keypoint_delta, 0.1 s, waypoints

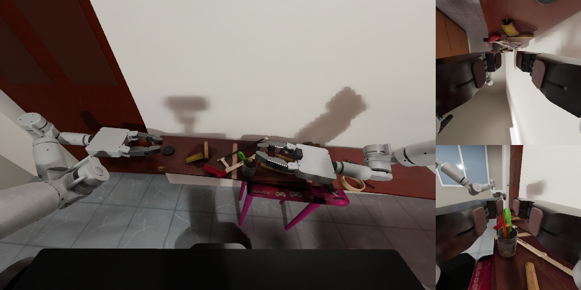R 174 454 423, -96 0 29, 29 1 96, 34. L -290 497 504, 98 20 8, -7 -5 100, 46. Base. Camera 633, 0 70 71, 100 0 0

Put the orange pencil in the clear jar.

R515491495499497496501499504 L500500501500500503501500494 B500500500
